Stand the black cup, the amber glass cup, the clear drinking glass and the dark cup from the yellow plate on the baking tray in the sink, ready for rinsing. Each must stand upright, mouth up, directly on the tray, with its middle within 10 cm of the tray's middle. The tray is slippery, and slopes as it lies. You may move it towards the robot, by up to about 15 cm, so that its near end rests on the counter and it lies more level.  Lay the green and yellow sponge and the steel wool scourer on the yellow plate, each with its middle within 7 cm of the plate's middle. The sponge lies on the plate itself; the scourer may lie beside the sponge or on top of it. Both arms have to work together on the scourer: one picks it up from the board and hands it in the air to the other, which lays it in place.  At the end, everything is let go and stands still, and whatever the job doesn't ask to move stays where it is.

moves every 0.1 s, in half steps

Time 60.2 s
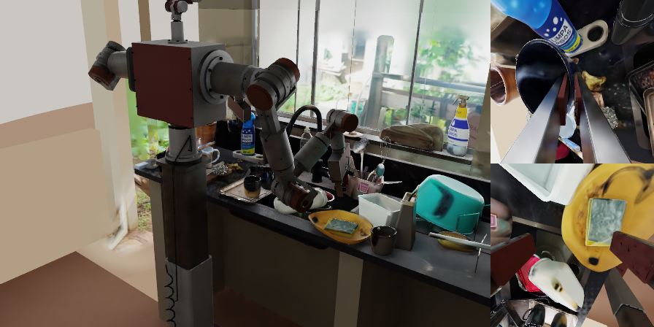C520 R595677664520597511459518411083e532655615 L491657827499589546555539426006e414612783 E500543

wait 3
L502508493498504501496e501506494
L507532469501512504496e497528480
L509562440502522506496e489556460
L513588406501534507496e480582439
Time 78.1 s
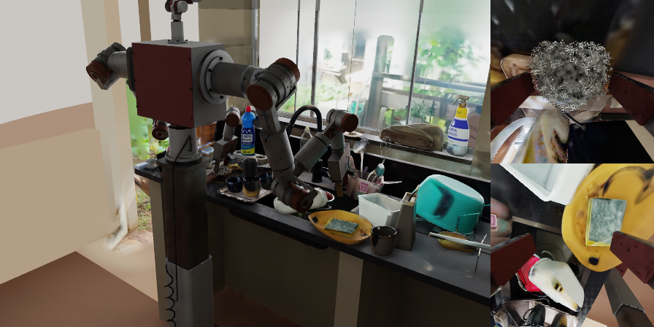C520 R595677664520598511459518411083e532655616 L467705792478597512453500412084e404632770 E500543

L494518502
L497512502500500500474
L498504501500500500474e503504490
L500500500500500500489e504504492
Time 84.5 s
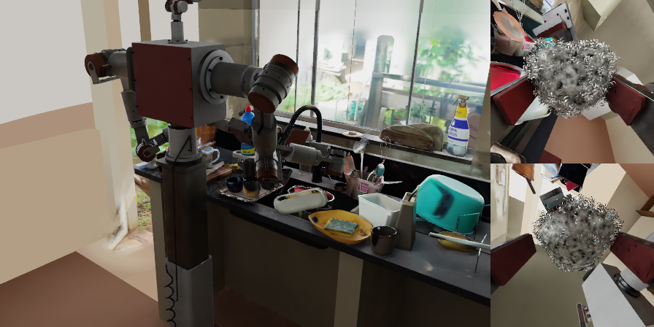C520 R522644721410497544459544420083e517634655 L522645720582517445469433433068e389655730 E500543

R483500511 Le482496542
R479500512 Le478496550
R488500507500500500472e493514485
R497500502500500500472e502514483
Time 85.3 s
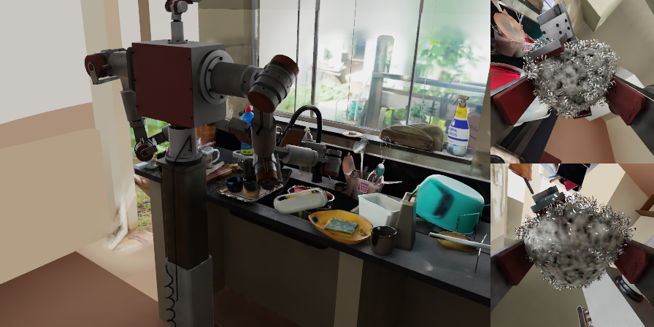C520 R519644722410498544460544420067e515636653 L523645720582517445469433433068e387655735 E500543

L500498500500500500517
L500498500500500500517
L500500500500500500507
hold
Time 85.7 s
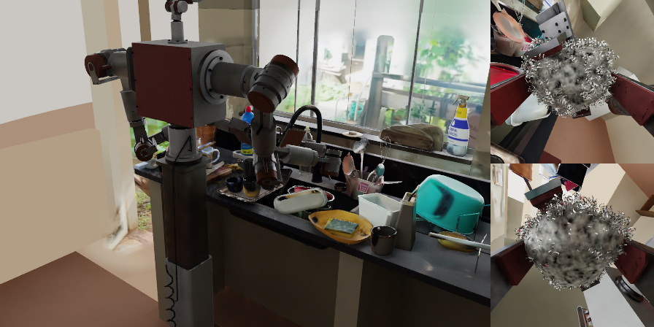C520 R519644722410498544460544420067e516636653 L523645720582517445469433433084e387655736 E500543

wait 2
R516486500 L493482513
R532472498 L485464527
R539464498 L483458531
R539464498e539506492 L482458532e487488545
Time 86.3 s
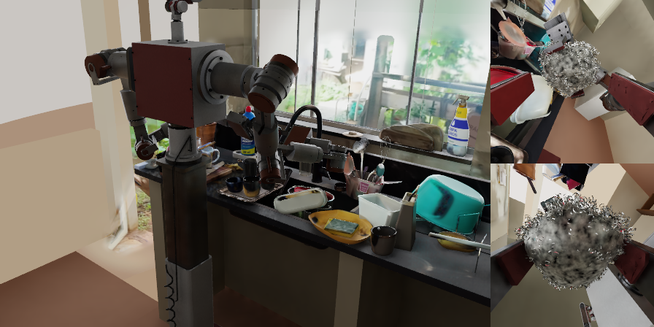C520 R525639722410497544459543420067e520634655 L520638725582517445469432433084e386654740 E500543

R539466498e543510487 L482460532e487488548
R540468496 L482462532
R522480498 L491478517
R506494501 L498494504
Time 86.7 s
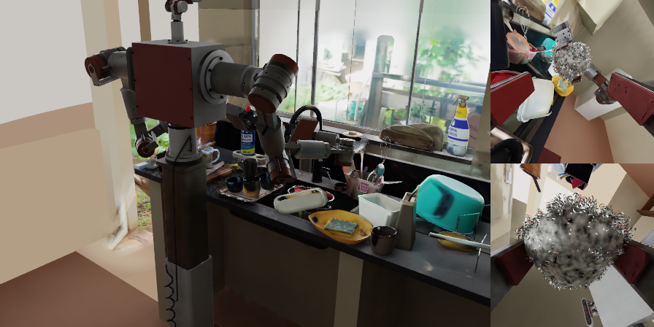C520 R531633722411498545459544420067e526635654 L517631730582517445469433433084e384652747 E500543

hold
hold
R509514493495502494490e507506492
R536552474487506477490e523520472
R571596447475510458490e545536444
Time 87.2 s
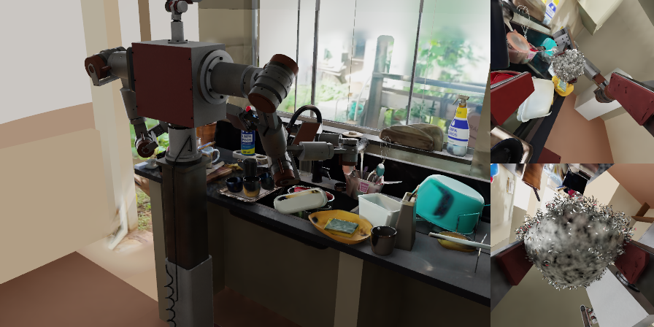C520 R534638720411506546461543419067e528637652 L517631730582517445469433433084e384652747 E500543

R603630414463512440490e563550415
R629648379456512428490e574554389
R646648346452508418490e578550366
R645632324449500418490e577540354
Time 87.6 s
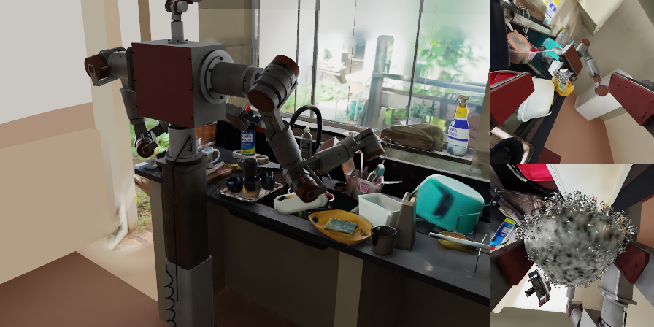C520 R560668696433562541475534409067e543648629 L517631730582517445469433433084e384652747 E500543

R644606310449494421490e575526348
R625578315452490428490e564512354
R600550339457488442490e550500372
R576526376467488457490e540492401
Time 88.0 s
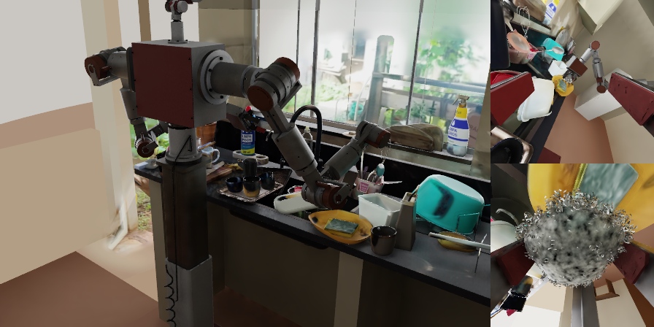C520 R586686658475596509493508401067e556651599 L517631730582517445469433433084e384652747 E500543

R544510426480492475490e523492442
R515502473494496492490e506496478
R504500495
hold
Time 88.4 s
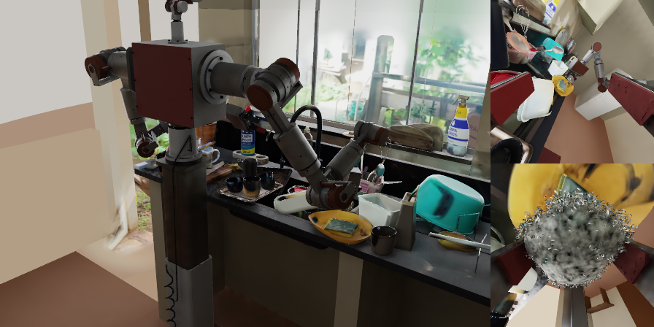C520 R591687648486599500498500400067e559650591 L517631730582517445469433433084e384652747 E500543

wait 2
R500510500
R501520502
R500524500
R502522499
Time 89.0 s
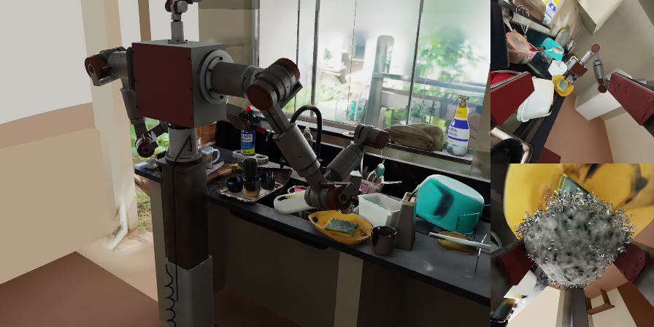C520 R592691648486599501498500400067e558651590 L517631730582517445469433433084e384652747 E500543

R500522500
R500522500
R500522500
R500522500
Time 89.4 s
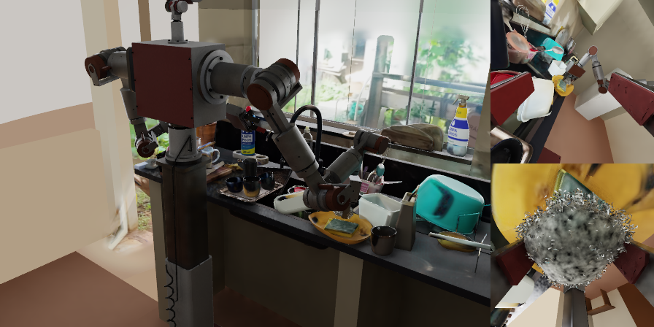C520 R592696648486599501498500400067e556651589 L517631730582517445469433433084e384652747 E500543

R500522500
R501522502
R501522502
R500522500
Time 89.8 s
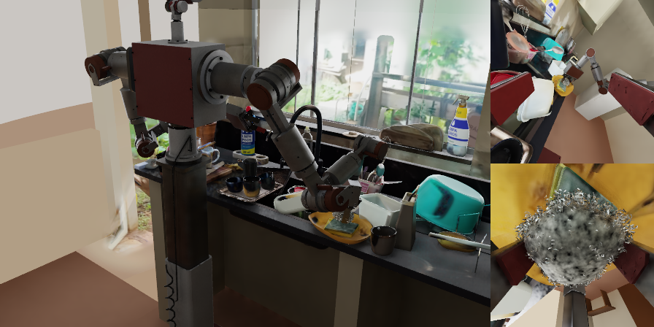C520 R593701649486599501498500400067e555652589 L517631730582517445469433433084e384652747 E500543

R500522500499500498490
R500522500
R498512501500500500518
R500504500500500500518
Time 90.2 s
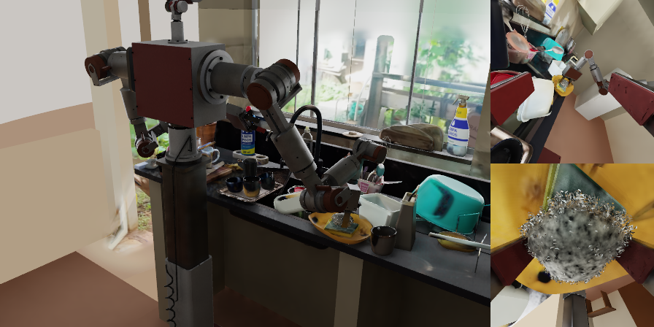C520 R593704649487599500498500400080e554652588 L517631730582517445469433433084e384652747 E500543

R500500500500500500507
hold
hold
hold
R503474500
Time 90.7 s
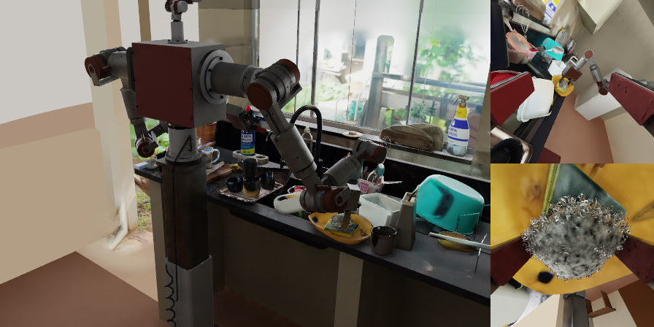C520 R592704648487599500498499400083e554652588 L517631730582517445469433433084e384652747 E500543

R507450499
R503434498
R498426494
R490414490
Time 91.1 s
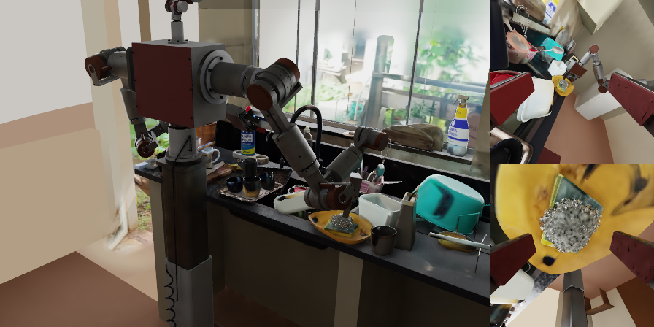C520 R592690647487599499498499400083e558651590 L517631730582517445469433433084e384652747 E500543

R483402485
R485414487
R489430489
R493464495
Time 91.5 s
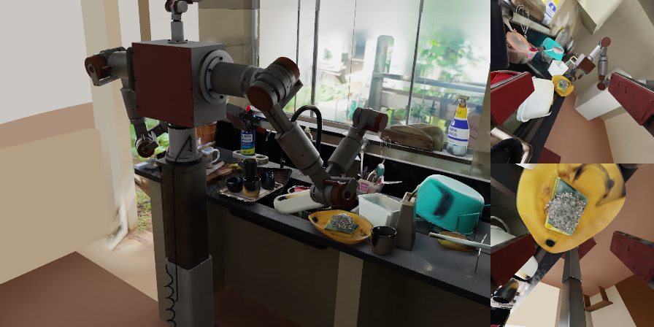C520 R589673644487599499498499400083e563648593 L517631730582517445469433433084e384652747 E500543

R500492500
Re507496492
Re505496491
hold
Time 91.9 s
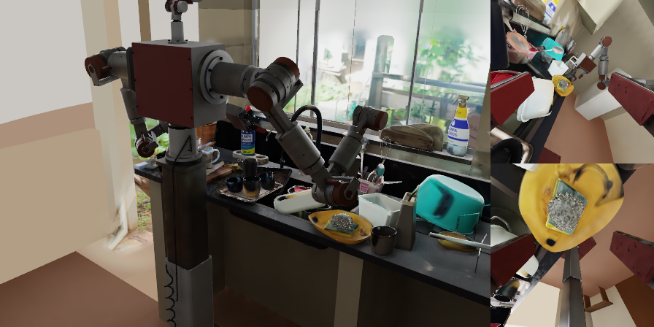C520 R589672644487599499498499400083e564648592 L517631730582517445469433433084e384652747 E500543

hold
hold
hold
hold
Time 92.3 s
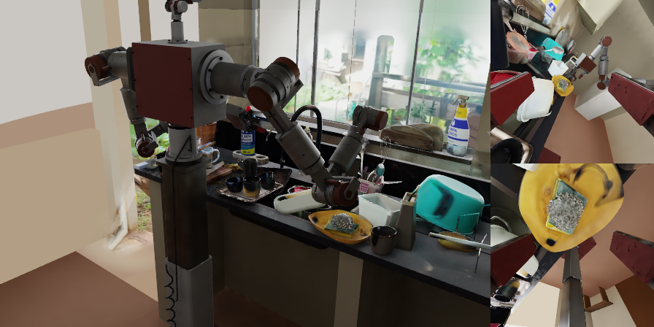C520 R589672644487599499498499400083e564648592 L517631730582517445469433433084e384652747 E500543

hold
hold
hold
hold
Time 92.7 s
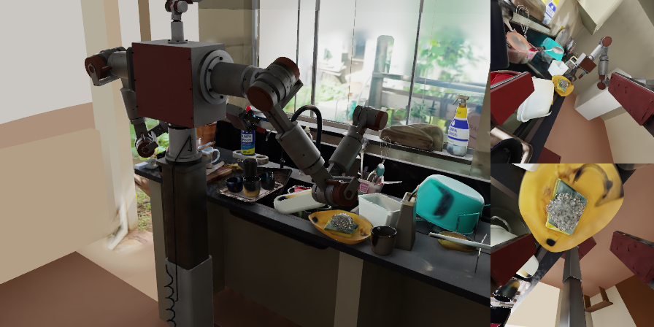C520 R589672644487599499497499400083e564648592 L517631730582517445469433433084e384652747 E500543

hold
hold
hold
hold
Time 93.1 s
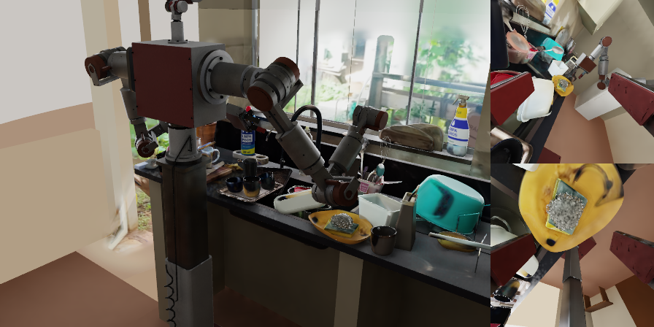C520 R589672644487599499497499400083e564648592 L517631730582517445469433433084e384652747 E500543

done
